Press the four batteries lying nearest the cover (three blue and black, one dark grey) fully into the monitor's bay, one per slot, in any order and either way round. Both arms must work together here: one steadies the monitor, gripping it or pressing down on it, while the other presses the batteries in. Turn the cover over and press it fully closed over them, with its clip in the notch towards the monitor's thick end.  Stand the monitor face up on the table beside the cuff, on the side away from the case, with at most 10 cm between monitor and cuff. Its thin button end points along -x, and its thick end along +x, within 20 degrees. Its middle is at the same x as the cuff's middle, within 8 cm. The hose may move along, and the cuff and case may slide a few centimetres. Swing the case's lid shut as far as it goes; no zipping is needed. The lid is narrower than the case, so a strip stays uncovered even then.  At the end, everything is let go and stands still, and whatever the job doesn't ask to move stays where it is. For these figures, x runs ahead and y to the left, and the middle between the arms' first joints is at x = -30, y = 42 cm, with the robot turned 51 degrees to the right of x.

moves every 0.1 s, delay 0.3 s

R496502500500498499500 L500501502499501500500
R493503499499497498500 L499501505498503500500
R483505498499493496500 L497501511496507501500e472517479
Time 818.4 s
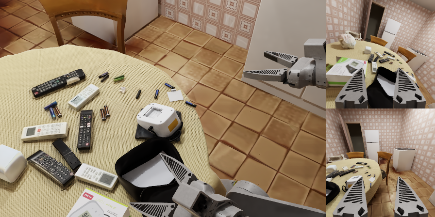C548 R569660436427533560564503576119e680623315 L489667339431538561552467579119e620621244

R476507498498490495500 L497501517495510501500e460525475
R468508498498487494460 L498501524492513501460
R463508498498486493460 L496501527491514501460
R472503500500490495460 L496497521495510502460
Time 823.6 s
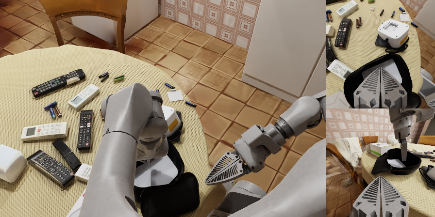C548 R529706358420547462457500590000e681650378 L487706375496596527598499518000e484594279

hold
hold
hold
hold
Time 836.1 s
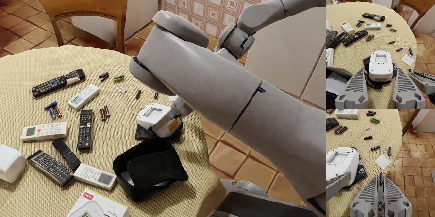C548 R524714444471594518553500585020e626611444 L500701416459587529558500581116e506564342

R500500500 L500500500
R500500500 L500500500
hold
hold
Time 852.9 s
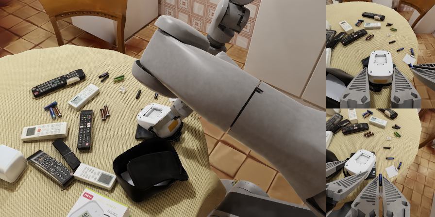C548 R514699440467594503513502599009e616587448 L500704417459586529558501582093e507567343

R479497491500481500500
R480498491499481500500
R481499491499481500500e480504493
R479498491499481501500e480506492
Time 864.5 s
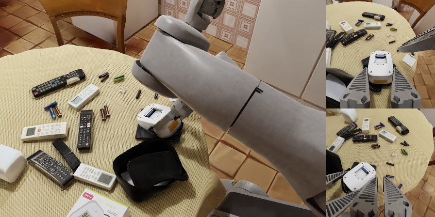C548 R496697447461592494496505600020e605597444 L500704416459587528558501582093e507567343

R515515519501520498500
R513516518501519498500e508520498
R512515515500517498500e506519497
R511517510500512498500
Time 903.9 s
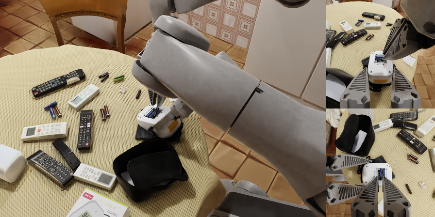C548 R492699427491596472419509558015e579596427 L500704416459587528558501582092e507567343

R499500502496501502492
R499501503492501505492
R503505504490501506500
R505507504489501506505
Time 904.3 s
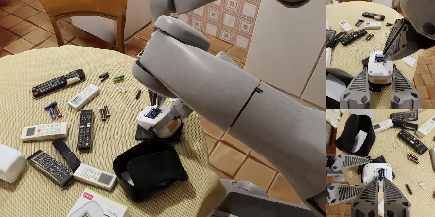C548 R492699427490595471419509558012e580597427 L500704416459587528558501582092e507567343

R506509503493501503505
R507511501
R503506497
R501504496
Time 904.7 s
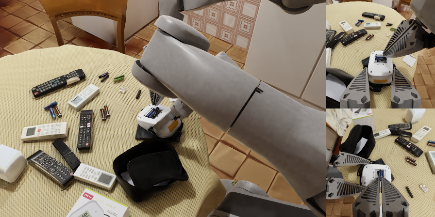C548 R492700428482590460419510558004e583603429 L500704416459587528558501582092e507567343

R501504494e503495505
R501504495e503495504
R499502497
R498502495
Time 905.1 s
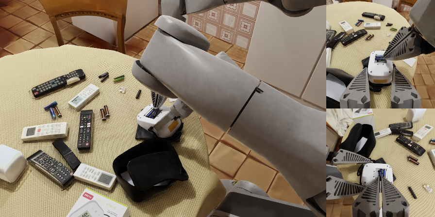C548 R493702427482589458419511558004e584604429 L500704416459587528558501582092e507567343

R499503495
R500504497501500500496
R501505498
R502502501
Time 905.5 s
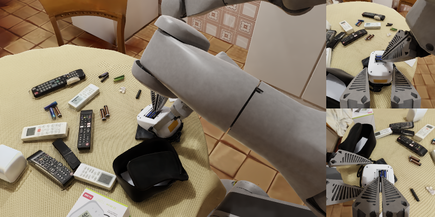C548 R492703425482589458419511558004e584604430 L500704416459587528558501582092e507567343

R502503501
R502504501
R502504501
R502504501
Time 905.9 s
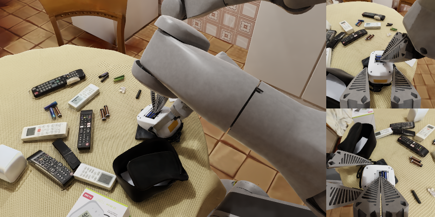C548 R492704424481589458419510558000e585603430 L499704416459587528558501582092e507567343

R502504501
R502504501
R502504501
R502504501
R502504501
R502504501
R501499501
R499495502
R496490505500505499500
R493486507499509499500
R493489509499514499518
R494495510499518499518
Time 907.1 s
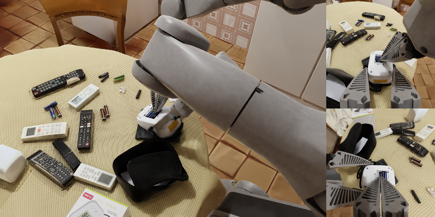C548 R492703424481589458420511559000e585602430 L500704417459586529558501582092e507567343

R497498510499519498514
R497498510498520498500
R497498510498520498500
R499500511499519498500
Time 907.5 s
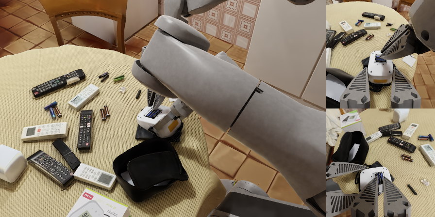C548 R489700427474588461434513574016e587598434 L500704417459586529558501582092e507567343

R498500510499519498500
R498500509498520498500
R499500509498520498500
R501503509498519498500
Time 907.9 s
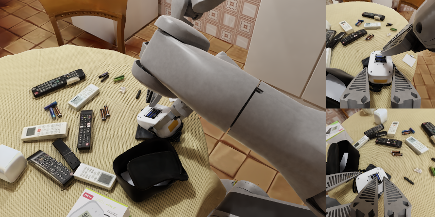C548 R486700430465588467458517589017e592596437 L500704417459586529558501582092e507567343

R502504508498519497500e509514502
R502505508498520497500e508516501
R506511506498520496500
R503508507498519497500
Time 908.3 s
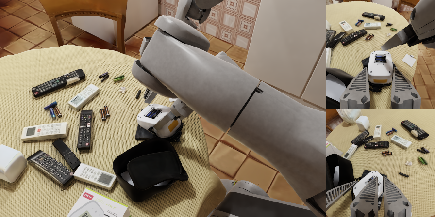C548 R483698434457587476486520597017e595597439 L500704417459586529558501582092e507567343

R501505507498519498500
R501505507498519498500
R499504507498519498500
R498504507498519498500
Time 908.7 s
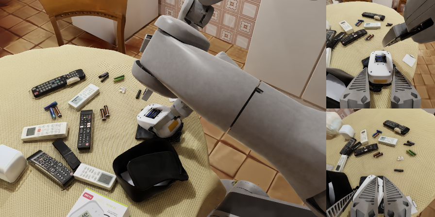C548 R482699437454588486515523596017e597602439 L500704417459586529558501582092e507567343

R497504507498520499500e503517496
R497503507498520499500e503518495
R501508505497519498500
R499506505498519498500
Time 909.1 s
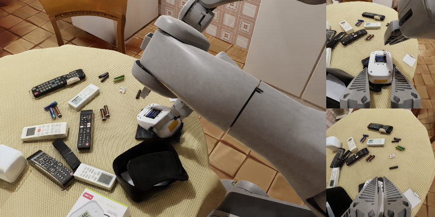C548 R481698440454589497542525587017e599606439 L500704417459586529558501582092e507567343

R496504505498520498500
R495504503498519499500
R496506503498519499500
R496508503497519498500
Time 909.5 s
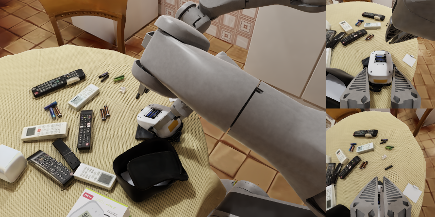C548 R480699444456590508566526570017e599611437 L500704416459586529558501582092e507567343

R495509503497519498500e485501491
R495509504498520499500e484498491
R493504508500520500500
R493504507499519499500
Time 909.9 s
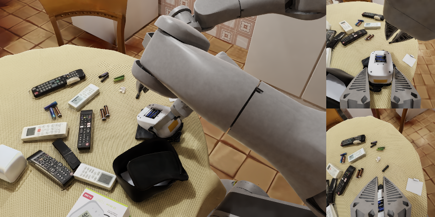C548 R479702446462591516584527548017e595615433 L500704416459586529558501582092e507567343

R495508504498518498500
R495508502498517499500e479498483
R497506500499512499500e485496489
R493499504500509500500
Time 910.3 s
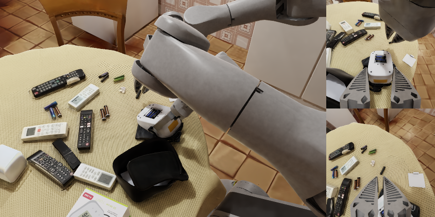C548 R477704449469592524594526521017e589615428 L500704416459586529558501582092e507567343

R494499504500509500500
R497502503499509500500
R497503501499508500500
R499505500499508499500
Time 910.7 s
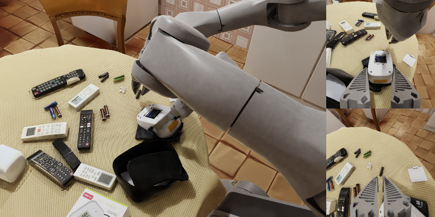C548 R477707451475593527597525504017e582615422 L500704416459586529558501582092e507567343

R499504500500507499500
R498502500500504499500
hold
hold
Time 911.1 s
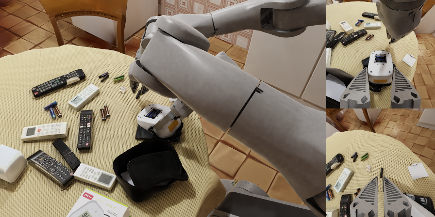C548 R476708452479593528597525492017e578615417 L500704416459586528558501582092e507567343

hold
hold
R501501501
R501502503
